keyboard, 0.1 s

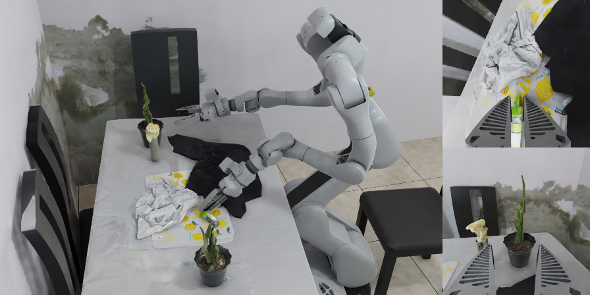R -194 1137 1902, -97 25 0, 1 0 100, 94. L -64 1262 1431, -71 68 -16, 52 67 53, 25. Camera 1294, 0 56 83, 100 0 0

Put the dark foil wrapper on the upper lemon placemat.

R> x1
